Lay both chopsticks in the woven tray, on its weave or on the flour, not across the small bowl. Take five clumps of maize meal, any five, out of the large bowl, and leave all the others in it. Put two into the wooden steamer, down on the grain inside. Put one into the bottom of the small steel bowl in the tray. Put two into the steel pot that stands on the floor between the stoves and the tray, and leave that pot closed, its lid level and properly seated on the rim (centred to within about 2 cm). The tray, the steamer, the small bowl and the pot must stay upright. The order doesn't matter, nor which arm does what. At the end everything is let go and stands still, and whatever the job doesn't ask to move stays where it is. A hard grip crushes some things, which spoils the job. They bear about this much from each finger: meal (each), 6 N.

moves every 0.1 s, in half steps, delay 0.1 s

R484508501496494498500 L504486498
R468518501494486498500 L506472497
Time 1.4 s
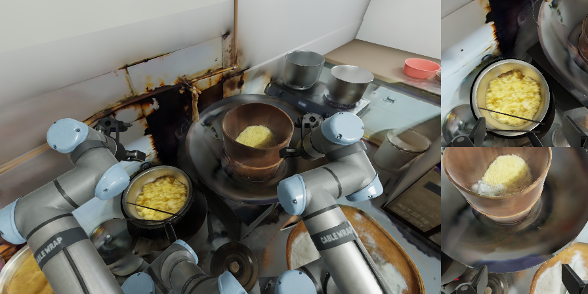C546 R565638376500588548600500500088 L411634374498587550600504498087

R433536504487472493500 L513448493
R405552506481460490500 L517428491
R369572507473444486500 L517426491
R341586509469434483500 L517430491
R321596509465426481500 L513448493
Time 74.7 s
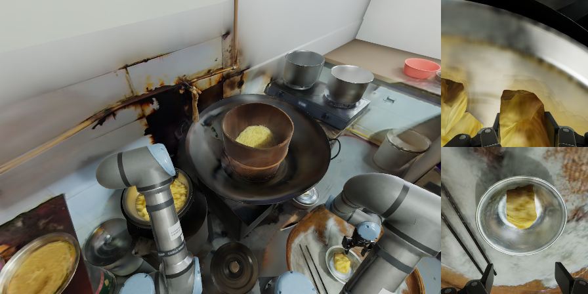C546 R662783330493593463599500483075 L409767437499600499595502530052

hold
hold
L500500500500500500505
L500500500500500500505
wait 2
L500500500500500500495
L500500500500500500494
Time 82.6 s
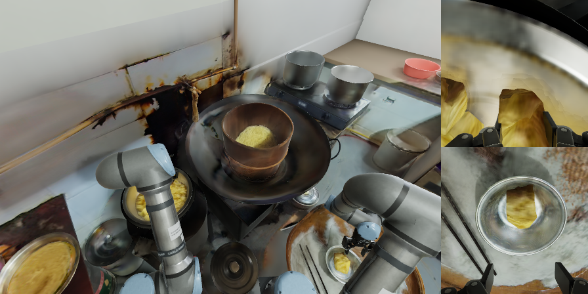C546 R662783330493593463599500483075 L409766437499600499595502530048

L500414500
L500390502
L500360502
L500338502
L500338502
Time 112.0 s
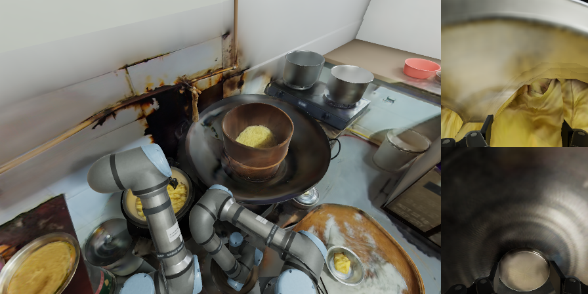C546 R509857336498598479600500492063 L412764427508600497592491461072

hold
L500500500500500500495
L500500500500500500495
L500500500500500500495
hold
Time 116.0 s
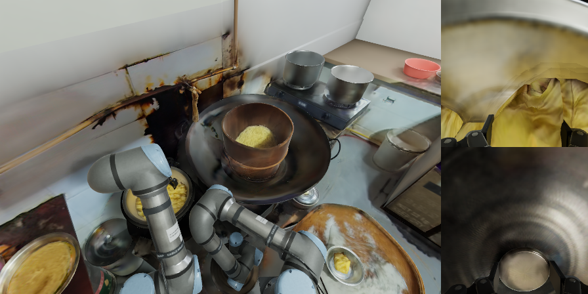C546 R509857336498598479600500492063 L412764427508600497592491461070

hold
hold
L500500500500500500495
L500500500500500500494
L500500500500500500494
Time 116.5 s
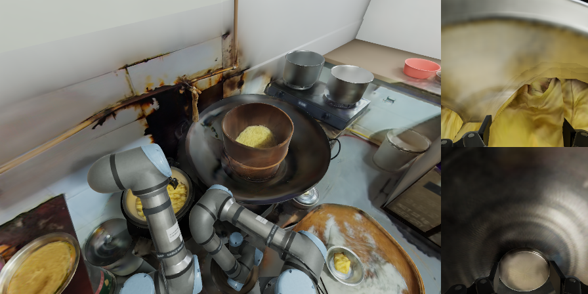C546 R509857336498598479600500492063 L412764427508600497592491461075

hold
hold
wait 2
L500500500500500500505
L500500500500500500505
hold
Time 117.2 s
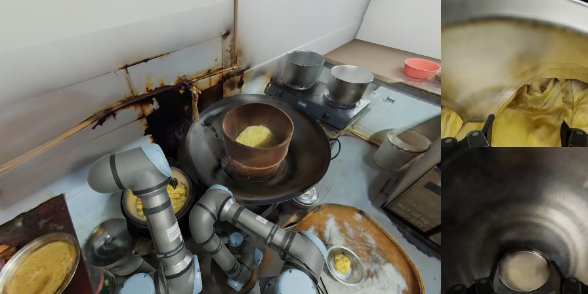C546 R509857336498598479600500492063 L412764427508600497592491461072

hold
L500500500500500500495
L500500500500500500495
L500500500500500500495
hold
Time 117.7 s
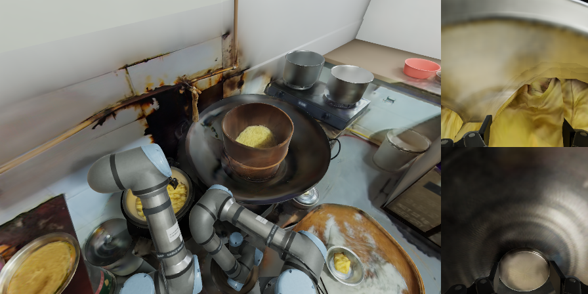C546 R509857336498598479600500492063 L412764427508600497592491461069

hold
hold
L500500500500500500505
L500500500500500500505
hold
hold
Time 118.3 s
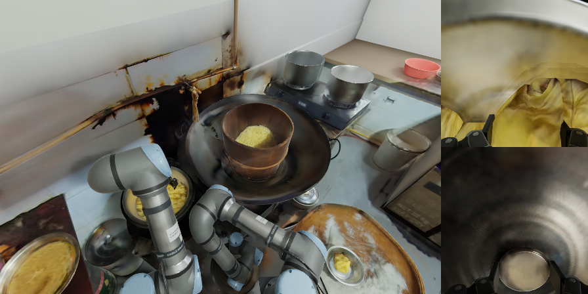C546 R509857336498598479600500492063 L412764427508600497592491461074

L500500500500500500495
L500500500500500500495
L500500500500500500495
hold
hold
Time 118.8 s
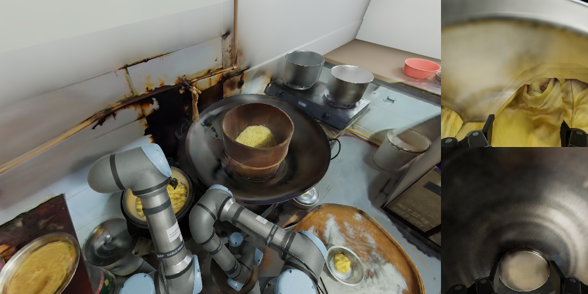C546 R509857336498598479600500492063 L412764427508600497592491461069

hold
L500500500500500500505
L500500500500500500505
hold
hold
L500500500500500500495
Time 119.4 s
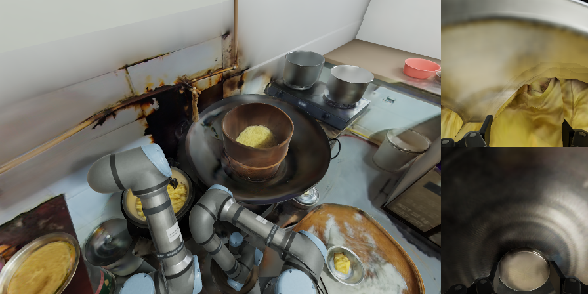C546 R509857336498598479600500492063 L412764427508600497592491461073

L500500500500500500495
L500500500500500500495
hold
hold
hold
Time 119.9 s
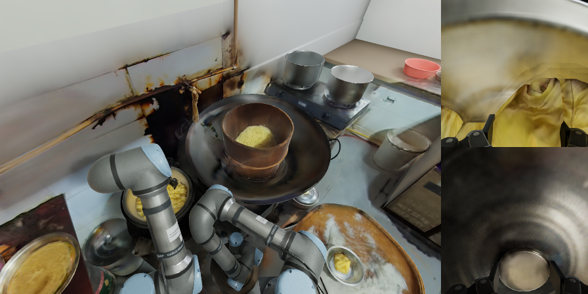C546 R509857336498598479600500492063 L412764427508600497592491461068

L500500500500500500505
L500500500500500500505
hold
hold
L500500500500500500495
L500500500500500500494
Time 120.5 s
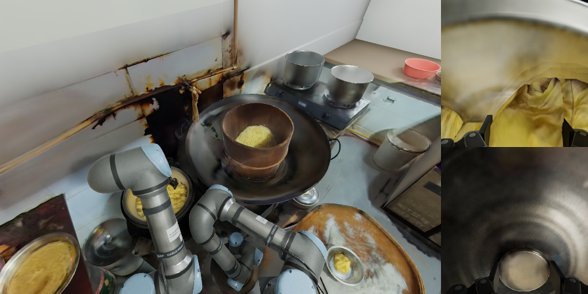C546 R509857336498598479600500492063 L412764427508600497592491461073

L500500500500500500494
hold
hold
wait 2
L500500500500500500505
L500500500500500500505
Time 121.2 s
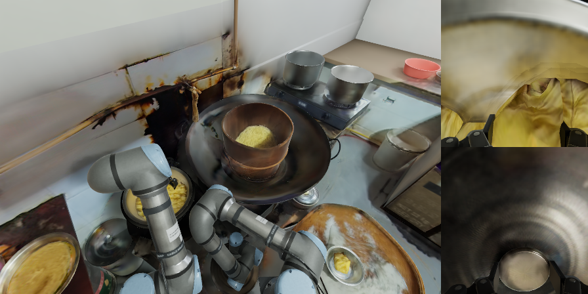C546 R509857336498598479600500492063 L412764427508600497592491461068

hold
hold
L500500500500500500495
L500500500500500500495
L500500500500500500495
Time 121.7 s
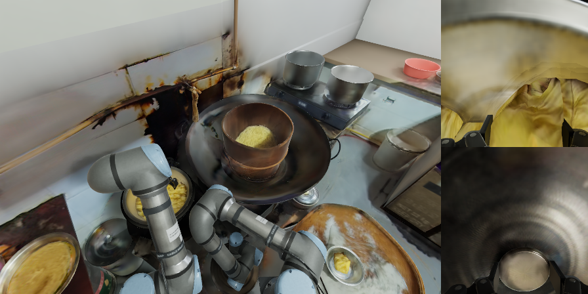C546 R509857336498598479600500492063 L412764427508600497592491461073

hold
hold
hold
L500500500500500500505
L500500500500500500505
hold
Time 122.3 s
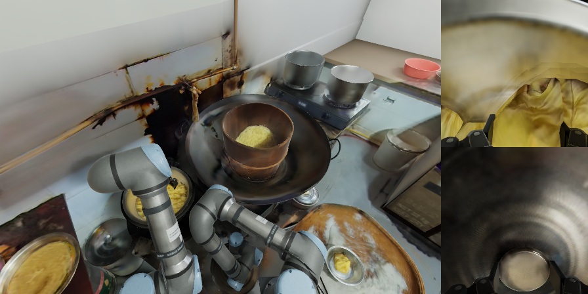C546 R509857336498598479600500492063 L412764427508600497592491461068

hold
L500500500500500500495
L500500500500500500494
L500500500500500500494
hold
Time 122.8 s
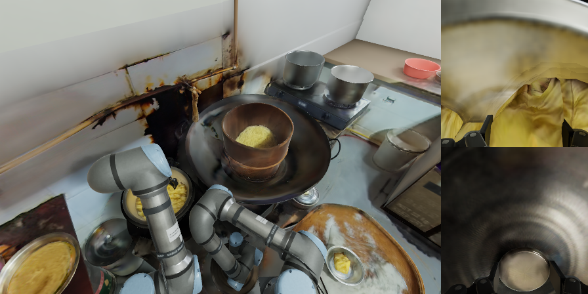C546 R509857336498598479600500492063 L412764427508600497592491461068

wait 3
L500496500
L500492500
L500488500
L500486500
L500488500
L500490500
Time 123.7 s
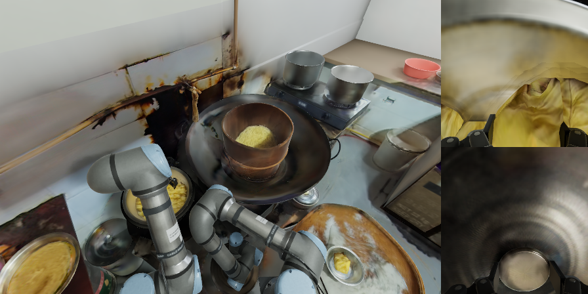C546 R509857336498598479600500492063 L412763427508600497592491461067

L500494500
L500496500
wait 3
L500486500
L500474500
L500450500
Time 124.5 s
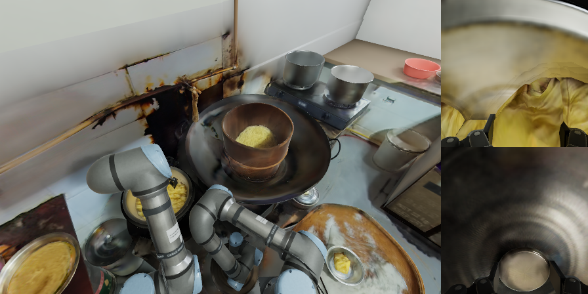C546 R509857336498598479600500492063 L412762426508600497592491461067

L500430500
L500392502
L500362502
L500344502
L500336502
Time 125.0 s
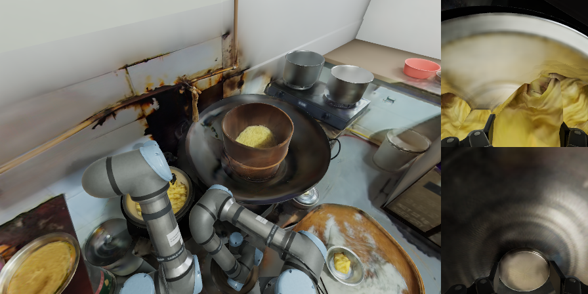C546 R509857336498598479600500492063 L412747427508600497592491461067

L500358500
L500380500
L500418500
L500450500
L500472500
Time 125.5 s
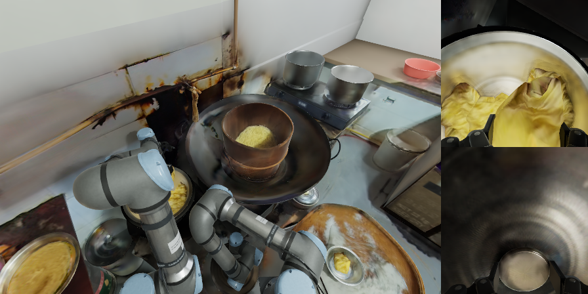C546 R509857336498598479600500492063 L412729426508600497592491461067

L500486500
L500494502
hold
hold
hold
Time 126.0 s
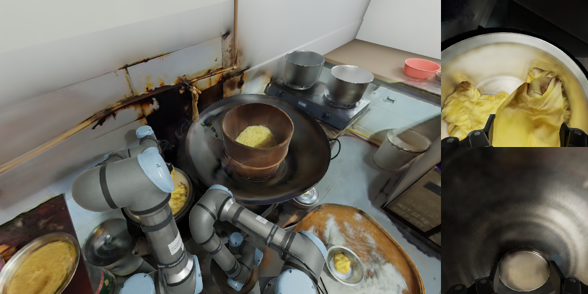C546 R509857336498598479600500492063 L412727427508600497592491461067

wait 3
R500480500 L500484498
R500462500 L500464498
R502440504500502500490 L502436496
R499420510502504500490 L504408496
R506404529502514498490 L515408483
R512390545504522496490 L526416472
R520374548504522496490 L551440448
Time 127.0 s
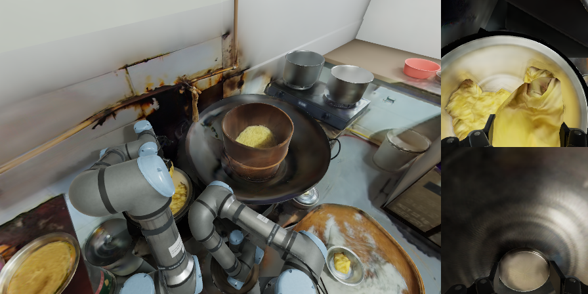C546 R510847337498598480599500489063 L413717426508600497592491461067

R526362544506518497490 L571464426502502502500
R532340527506506499490 L597486396
R535320509504494500490 L619502374
R541300493504484500490 L635510357502502504500
R544288484504478502490 L646516346504502504500
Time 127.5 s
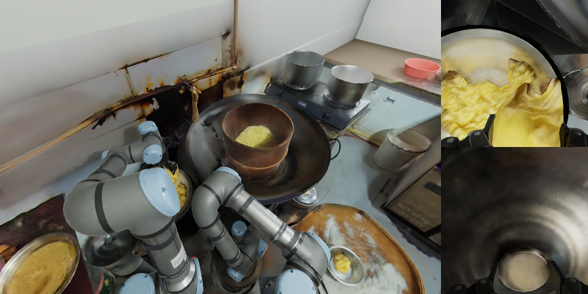C546 R514824342498598482599499485063 L426713412507600497591492460067

R558286479504476502490 L650526340503502506500
R572288478502476502490 L650534336503502506500
R600310482502478502490 L648552338503502506500
R622330486502482502490 L646568342501502506500
R653366493500488502490 L639590347501502506500
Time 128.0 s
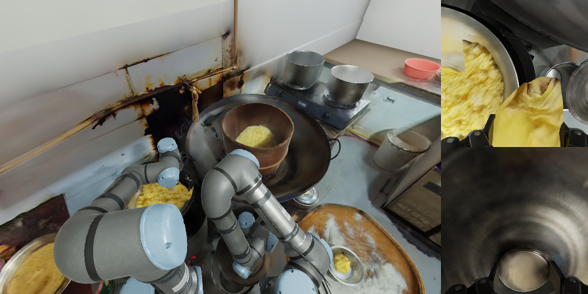C546 R524794339499599483600500497063 L449718389504600499591496459067

R677394499500492502490 L633608355501502506500
R700430505498498502490 L624628364503502506500
R714456508498502500490 L615642371503502506500
R724478511498506500490 L606658381501502506500
R728490511496508500490 L600670388501502506500
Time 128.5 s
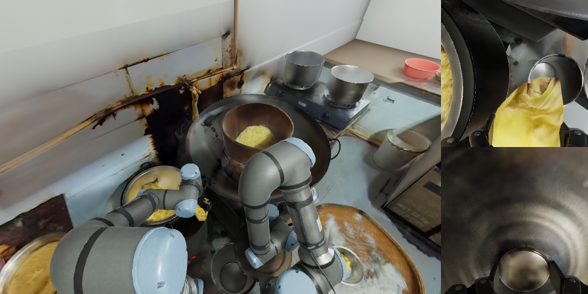C546 R556781340499598482600501498063 L470738367501600500591499458067

R730496515496510500490 L595678396499502508500
R730498515496510500490 L590684403499502508500
R714498514498508500490 L586692411497500508500
R700498513498508500490 L581696419497500508500
R662498510498506500490 L576702428495500508500
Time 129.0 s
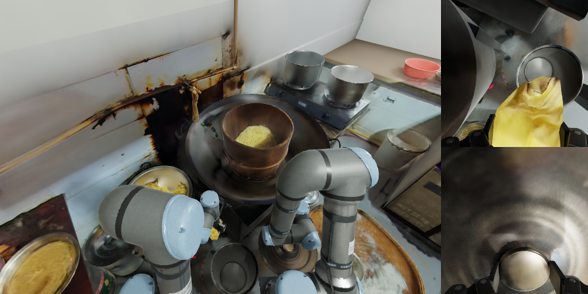C546 R585781343498598480600501494063 L483763355497600500590502457067

R630498507 L572706434495500508500
R588498505 L569710444493500507500
R554496503 L566712449493500507500
R530496503 L564716453493498507500
R516498501 L562716455493498507500
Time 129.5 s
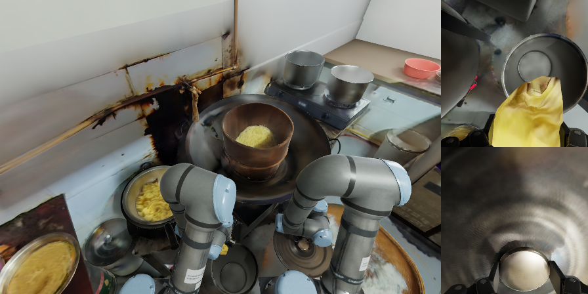C546 R601781344498598479600501492063 L494794346493600497590504457067

R508498501 L556720457493498507500
R504498500 L550720458493500507500
L537718461494500505500
L529716462494500505500
L515712467496500504500
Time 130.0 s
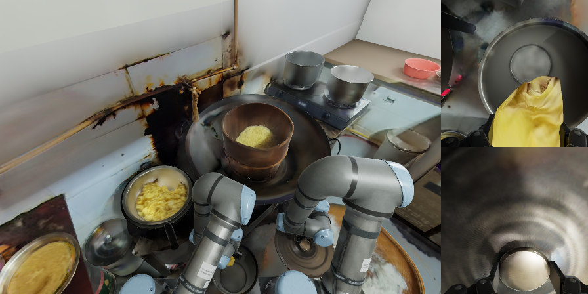C546 R602781344498598479600501492063 L502827341490599493590506457067

L507708470
L496706474
L488704475
L482704476
L478702478
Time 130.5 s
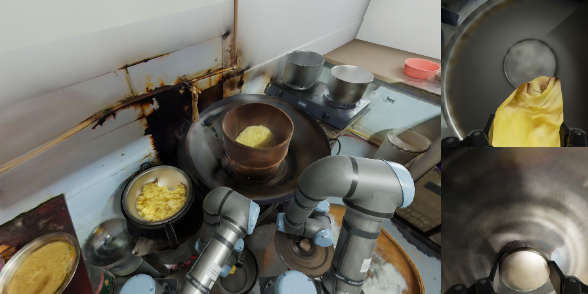C546 R602781343498598479600501492063 L502858337489599492590507457067

L476702480
L474702480
L473700482
L473698482
L475678482
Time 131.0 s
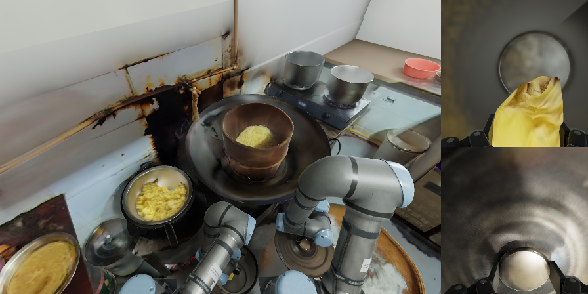C546 R602781344498598479600500492063 L499891334489599492590507457067

L477658484
L481626486
L485598489
L487576491
L489560493
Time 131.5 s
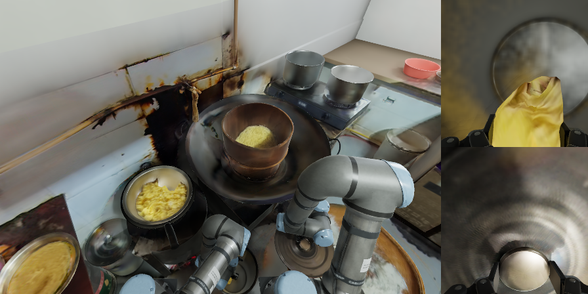C546 R602781344498598479600501492063 L497909333489599492590507457067

L492542495
L494526496
L496514498
L496508498
L496504498
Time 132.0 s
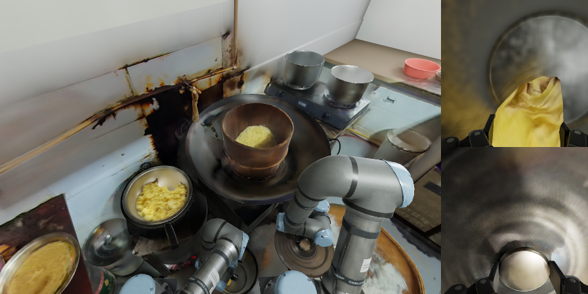C546 R602781344498598479600501492063 L496914332489599492590507457067

L496502498
hold
hold
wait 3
L500500500500500502511
L500498500500500500511
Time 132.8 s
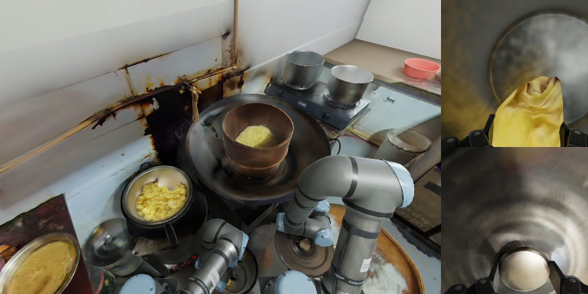C546 R602781344498598479600501492063 L496914332489599492590507457067

L500498500500500500510
L502498502500500500510
L506480504
L508462505
L511426509
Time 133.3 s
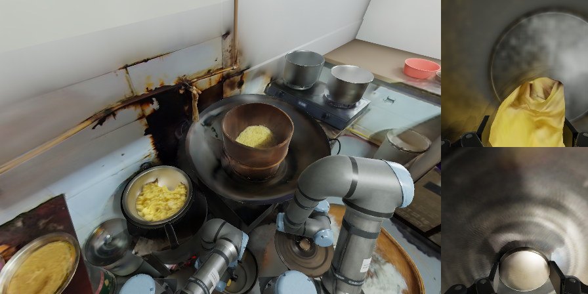C546 R602781344498598479600501492063 L495913332488599492590507457077

L515394511
L519356514
L523326516
L525304516
L527290516
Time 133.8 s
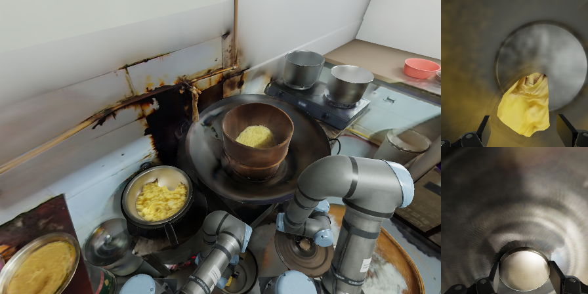C546 R602781344498598479600501492063 L498894334488599492590507457077

L527282518
L525278518
L520278520502494500500
L514276521502488500500
L502278526506478501500
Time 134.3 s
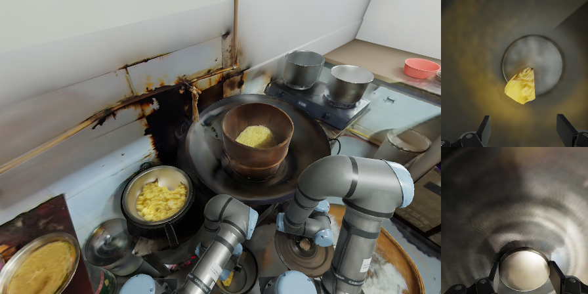C546 R602781344498598479600501492063 L502857337489599492591507459077

L491278531508468501500
L477282538512456503500
L464284545514446503500
L452288550516434503500
L441290555518424504500
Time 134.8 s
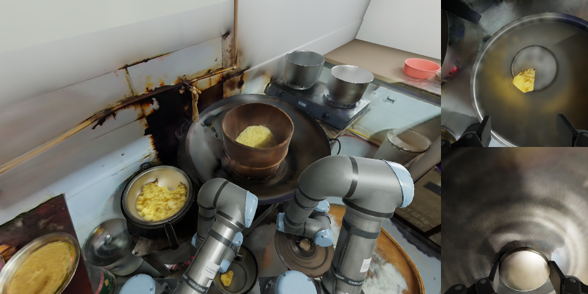C546 R602781344498598479600501492063 L499828342489599495597510478077

L433294557520418504500
L429296560520414504500
L423300562520412502500
L418302565520412502500
L410306571518412500500
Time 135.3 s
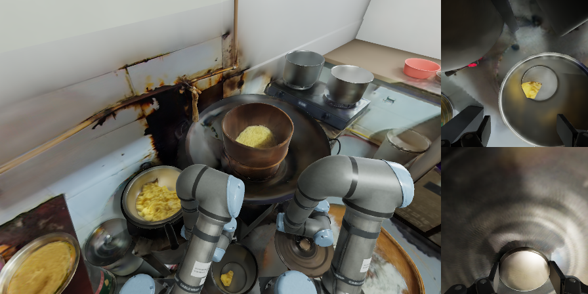C546 R602781344498598479600501492063 L488794353488599500596511527077

L405310574516414497500
L397318578515414493500
L393322581513416491500
L386328585511418487500
L382334588511418485500
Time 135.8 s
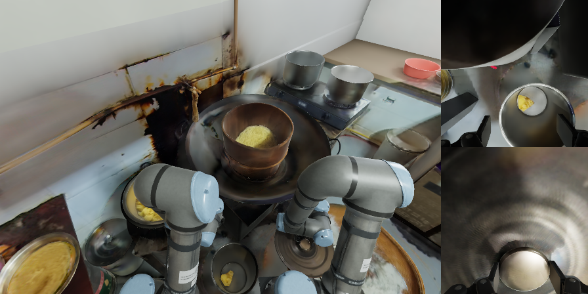C546 R602781344498598479600501492063 L474769363490599503577506563077

L376338592509420483500
L371344596509420483500
L365356603507418483500
L358366608505418484500
L348392618499414488500
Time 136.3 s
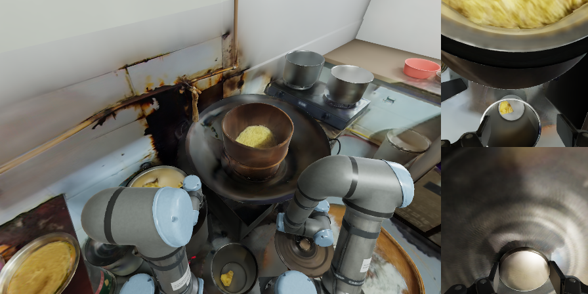C546 R602781344498598479600501492063 L455746378497600504545497589077

L339414625495412490500
L333446628489412493500
L330470630482414494500
L346490617480422496500
L359502606480430498500
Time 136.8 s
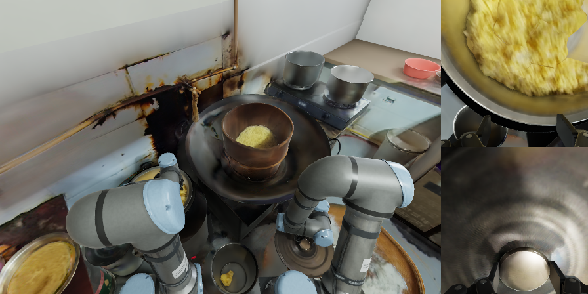C546 R602781344498598479600501492063 L432736397500600499501501600077

L388522585484446499500
L412536567488458499500
L442564545492472499500
L463584529496482500500
L479588516498490500500
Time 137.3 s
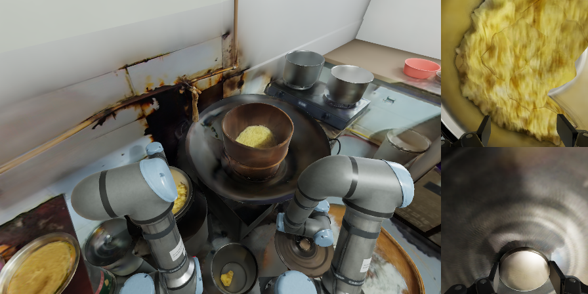C546 R602781344498598479600501492063 L418741407502600492477508597077

L487584509
L494562505
L496542502
L498524500
L498512500
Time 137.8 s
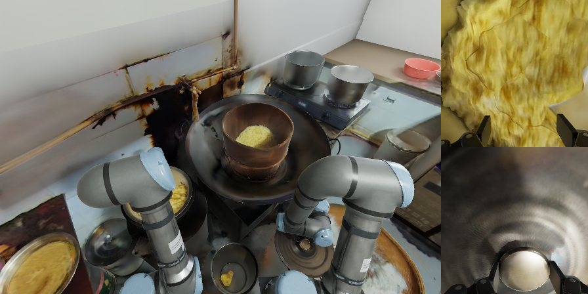C546 R602781344498598479600501492063 L416751408502600492475509597077

L498506500
hold
hold
hold
hold
